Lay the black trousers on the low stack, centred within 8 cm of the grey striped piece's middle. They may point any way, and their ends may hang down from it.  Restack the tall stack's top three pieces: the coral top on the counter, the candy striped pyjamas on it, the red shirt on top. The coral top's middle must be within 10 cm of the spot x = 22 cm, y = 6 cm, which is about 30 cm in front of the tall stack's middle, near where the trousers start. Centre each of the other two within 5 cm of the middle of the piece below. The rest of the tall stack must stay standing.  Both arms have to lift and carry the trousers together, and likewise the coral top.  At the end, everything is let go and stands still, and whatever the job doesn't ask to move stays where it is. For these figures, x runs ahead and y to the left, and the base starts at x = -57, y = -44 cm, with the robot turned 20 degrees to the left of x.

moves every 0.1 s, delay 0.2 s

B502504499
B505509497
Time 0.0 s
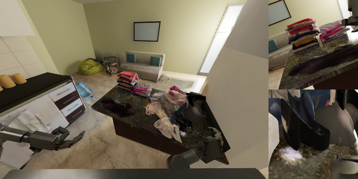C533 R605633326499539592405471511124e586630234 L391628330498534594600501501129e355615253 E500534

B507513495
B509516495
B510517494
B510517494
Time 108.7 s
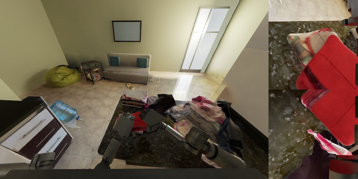C534 R523642345504595530525528407042e617629264 L484642340486595527497472596044e400627265 E500534

R500503499e497503494 L501503498
R500503498 L501502499
R500502498 L501502499
R500502499 L501502499
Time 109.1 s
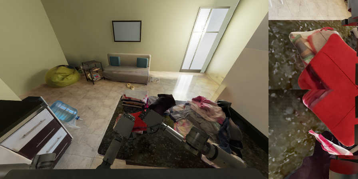C534 R523643345505595530525528407042e617629262 L484644339486595527497473596044e400628265 E500534

R500502499 L501502498
L501502498
R500502499500499500500 L501502499
R500502499 L501501499
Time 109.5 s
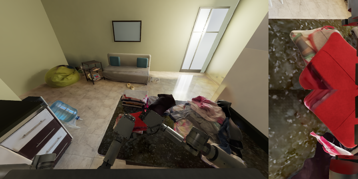C534 R523644344504595529525527407042e617630261 L485644338486595527497473596044e401628264 E500534

R500502499 L500502499500499500500
R500502499 L500502499
R500502499 L501502498
hold
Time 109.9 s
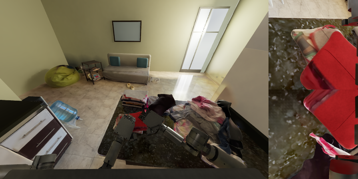C534 R523644344504595530526528408042e618630261 L485645338486595527496473596044e401628264 E500534

hold
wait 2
R499506502 L500506502
R499512504500499500500 L499512504500499500500
R499514504 L499513504
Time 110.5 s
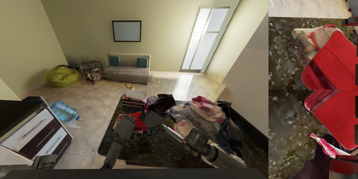C534 R523645344504595530526528408042e617630261 L485646338486595526496473596044e402628264 E500534

R499513505 L499512504
R498513505500499500500 L499513504500499500500
R499508503 L499508502
R499508503 L499507502
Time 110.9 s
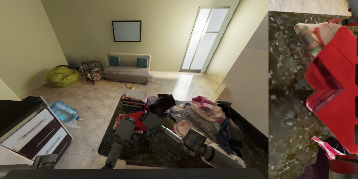C534 R522651346504595530527528408042e616630260 L485652339486596526494473596044e402628264 E500534

R498511504500499500500 L499511503500499500500
R498513504 L499513504
R498513505 L499513504501499501500
R498513505500499500500 L499513504
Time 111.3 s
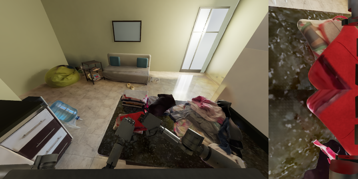C534 R522655347504595530528528408042e615631260 L484656340485596526493473596044e403628264 E500534

R499508503 L500507502
R500506501 L500505501
R500507500 L500507500
R500506500500500500492 L500507500500499500492
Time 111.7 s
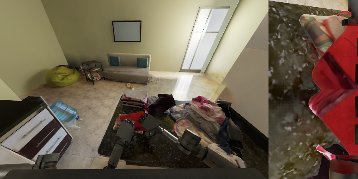C534 R522660349503595530529527408043e613631259 L484660341485595526493472596044e405627265 E500534

R500505500500500500492 L500505500500499500492
R500505500500500500495 L500504500500500500496
R500505500500500500494 L500504500500500500492
R499504500500500500490 L500504501500500500495
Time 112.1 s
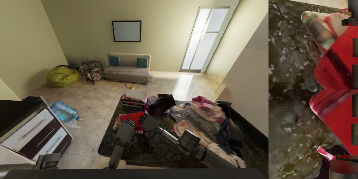C534 R522662349503595530529528408031e612632258 L484662341485595526492472596030e406627265 E500534

R499504501500500500493 L500504502500500500493
R500504501500500500493 L499504502500500500493
R500504501500500500493 L499504501500500500493
R499504502500500500493 L500504501500500500495
